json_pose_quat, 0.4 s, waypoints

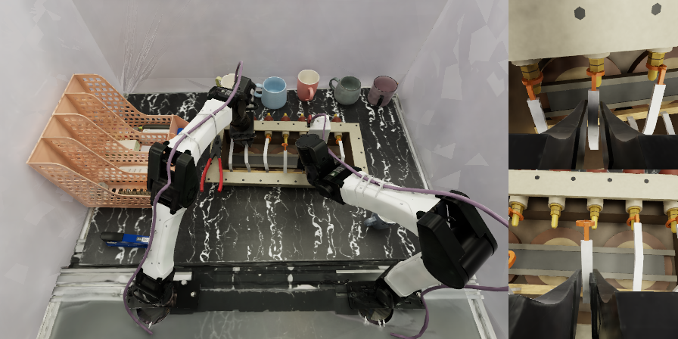R 386 -108 137, 89 0 -46, -1 -100 -1, 10. L 454 74 97, 33 -17 -93, -7 -98 16, 10. Camera -94 31 847, 51 2 -86, 1 -100 -2
{"right": {"position": [0.386, -0.108, 0.137], "rotation": [0.002, -0.854, 0.007, -0.520], "gripper": 0.010}, "left": {"position": [0.454, 0.074, 0.097], "rotation": [0.085, 0.982, -0.020, 0.170], "gripper": 0.010}}

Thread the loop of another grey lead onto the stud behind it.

{"right": {"position": [0.375, -0.111, 0.104], "rotation": [0.001, -0.933, 0.013, -0.360], "gripper": 0.000}, "left": {"position": [0.464, 0.071, 0.093], "rotation": [0.080, 0.977, -0.008, 0.199], "gripper": 0.000}}
